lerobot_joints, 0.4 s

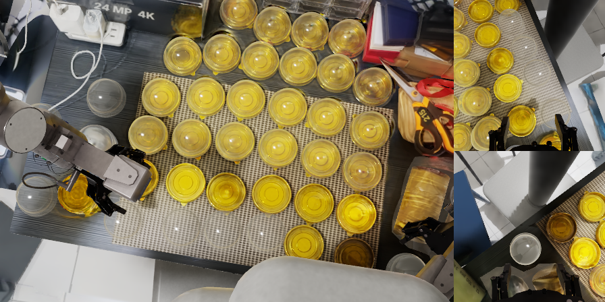R joints -9 76 -22 -125 -10 -13 78, 157 -238 85, -29 26 -92, 68 73 -1, 70. L joints -16 79 42 -114 -10 -4 -68, 235 229 102, -20 -47 -86, -91 41 -2, 70. Camera 93 69 1116, 20 1 -98, 6 -100 0
{"right_j1.pos": -9.1, "right_j2.pos": 75.9, "right_j3.pos": -22.2, "right_j4.pos": -125.4, "right_j5.pos": -9.9, "right_j6.pos": -12.6, "right_j7.pos": 77.7, "right_grip.pos": 100, "left_j1.pos": -15.6, "left_j2.pos": 79.1, "left_j3.pos": 42.2, "left_j4.pos": -114.5, "left_j5.pos": -9.6, "left_j6.pos": -3.7, "left_j7.pos": -68.3, "left_grip.pos": 100}

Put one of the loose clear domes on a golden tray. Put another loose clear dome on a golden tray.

{"right_j1.pos": -5.6, "right_j2.pos": 78.9, "right_j3.pos": -29.0, "right_j4.pos": -131.2, "right_j5.pos": -22.8, "right_j6.pos": -26.2, "right_j7.pos": 78.3, "right_grip.pos": 100, "left_j1.pos": -12.0, "left_j2.pos": 83.0, "left_j3.pos": 44.5, "left_j4.pos": -116.9, "left_j5.pos": -5.9, "left_j6.pos": -8.9, "left_j7.pos": -65.1, "left_grip.pos": 100}
